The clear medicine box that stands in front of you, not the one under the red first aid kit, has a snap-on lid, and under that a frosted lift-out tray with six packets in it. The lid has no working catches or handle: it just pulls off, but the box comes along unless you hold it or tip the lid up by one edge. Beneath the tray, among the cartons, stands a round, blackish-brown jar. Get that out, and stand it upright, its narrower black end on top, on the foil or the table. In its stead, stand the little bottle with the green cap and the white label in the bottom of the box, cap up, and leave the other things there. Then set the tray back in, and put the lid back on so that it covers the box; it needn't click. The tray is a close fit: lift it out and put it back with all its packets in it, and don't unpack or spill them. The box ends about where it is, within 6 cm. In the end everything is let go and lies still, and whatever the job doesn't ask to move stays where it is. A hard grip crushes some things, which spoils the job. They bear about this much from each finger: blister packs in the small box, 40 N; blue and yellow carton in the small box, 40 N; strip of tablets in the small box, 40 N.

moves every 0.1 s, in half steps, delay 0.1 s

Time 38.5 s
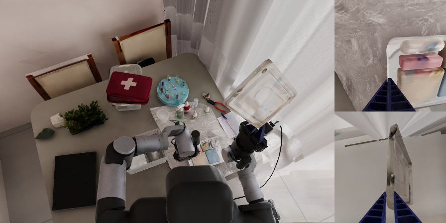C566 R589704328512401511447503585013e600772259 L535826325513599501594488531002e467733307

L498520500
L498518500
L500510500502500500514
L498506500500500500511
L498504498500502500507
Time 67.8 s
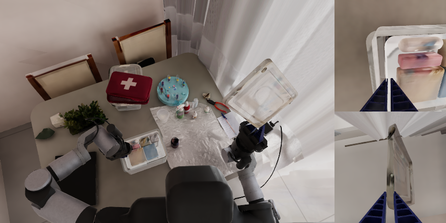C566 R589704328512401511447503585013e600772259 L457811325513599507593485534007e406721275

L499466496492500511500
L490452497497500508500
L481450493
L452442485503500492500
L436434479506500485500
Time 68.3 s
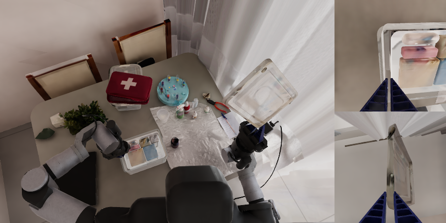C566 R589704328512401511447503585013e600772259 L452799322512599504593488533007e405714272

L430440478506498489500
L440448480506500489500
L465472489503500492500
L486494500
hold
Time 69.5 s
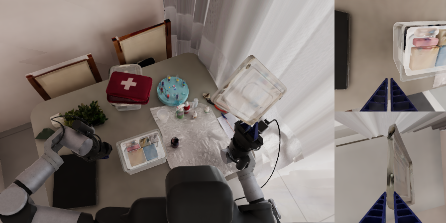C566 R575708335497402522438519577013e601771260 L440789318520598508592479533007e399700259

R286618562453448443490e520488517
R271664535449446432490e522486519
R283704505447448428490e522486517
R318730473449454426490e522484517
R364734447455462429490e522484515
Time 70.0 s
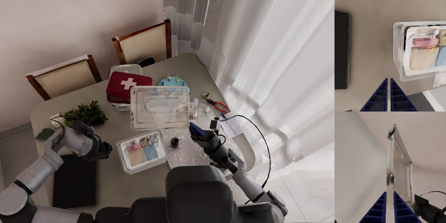C566 R520754341430443543447582522013e606768264 L440789318520598508592479533007e399700259

R414714438464470439490e518486513
R453670443474478452490e513490510
R481602463486488472490e509492505
R494538485493496489490e506496503
R498506498
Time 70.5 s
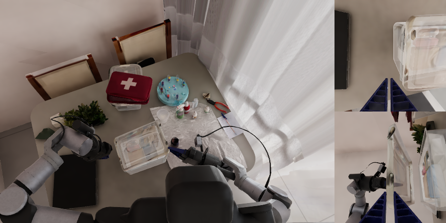C566 R508791330409481537479598497013e609765267 L440789318520598508592479533007e399700259

hold
hold
hold
R496510497
R495522493502500502490
R495528493
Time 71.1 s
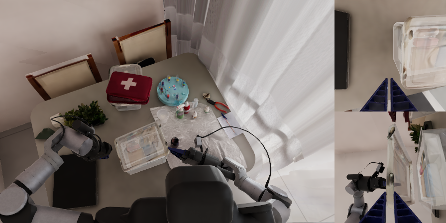C566 R507793329409480537478597497013e608766267 L440789318520598508592479533007e399700259

R498528498
R500524500500500502490
R498522500
R500522500501500496504
R502520500503500492500
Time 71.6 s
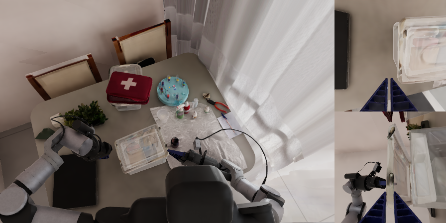C566 R507799329409480537477597497013e603768268 L440789318520598508592479533007e399700259

R502520500503500490507
R504526503504502488500
R504516501503500492500
R502514500501500494500
R502518500501500492500
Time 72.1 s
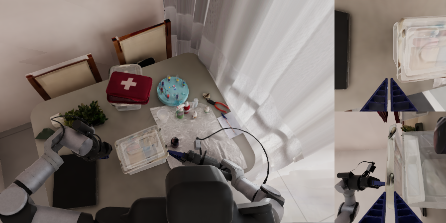C566 R508802329408485537483599499014e604768268 L440789318520598508592479533007e399700259

R504518501503500492500
R504516501503500492508
R502518500503500492500
R502518500503500492500
R502514500
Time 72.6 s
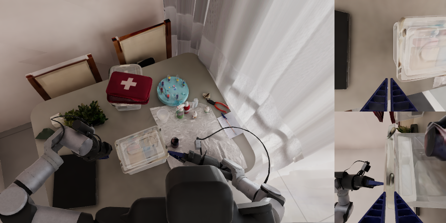C566 R508805329408489536488599502015e604767269 L440789318520598508592479533007e399700259

R502508500
R502506500
R502506500
R502506500
R500504500
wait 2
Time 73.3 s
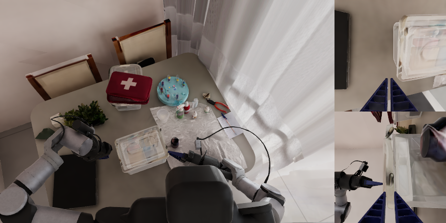C566 R508806329407490536490599502015e604767269 L440789318520598508592479533007e400701261

hold
L509504505e501506508
L536514519498496498500e506526531
L570528532495494495500e518548561
L601534542492498497500e534558589
L619532549494502503500e556552611
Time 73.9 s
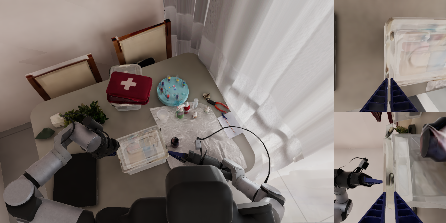C566 R508806329407490536490599502015e604767269 L454794325521598505590478537007e404707271

L621526549496504512500e573536615
L605518541500506516500e581518604
L581508531502506516500e574504579
L546504518502504512500e550500547
L517502508501502506500e520498519
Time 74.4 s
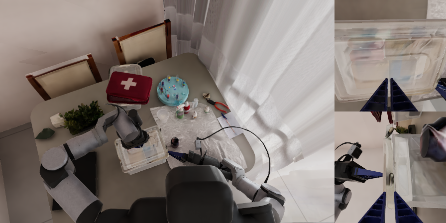C566 R508806329407490536490599502015e604767269 L478798335510599505593489534007e419714293

hold
L498502498
L499502496
L499502496
hold
hold
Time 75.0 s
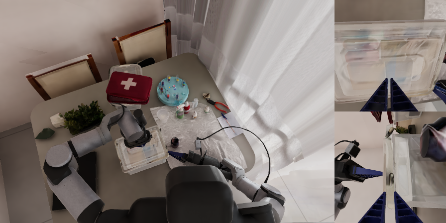C566 R508806329407490537490599502015e604767269 L478799334509599504593490534007e421714295

hold
L498504500
L498510500
L500512500
L502510500
L502506502
L500506502
L502508502
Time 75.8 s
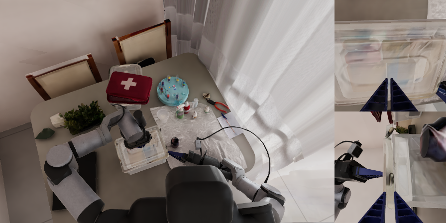C566 R508806329407490537490599502015e604767269 L478801334509600504593490534007e421715295

L502508500
L502508500
L502508502
L502508502
L502508500
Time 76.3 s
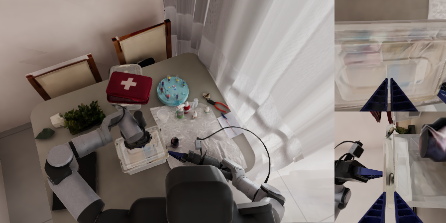C566 R508806330408490537490599502015e604767269 L478802335509599504593490534007e421715295

L500510500
L500512498
L500500500
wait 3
R504504499
R508508499
R506510501500502498521
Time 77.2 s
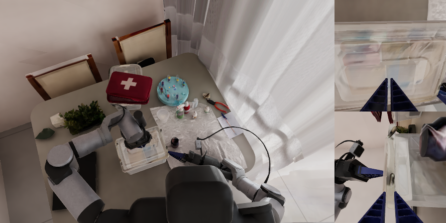C566 R509806329407489536489599502015e604767269 L478802335509599504593490534007e422716295

R504506503500502498521
R502502502498500500512
R502502502
R502502502
hold
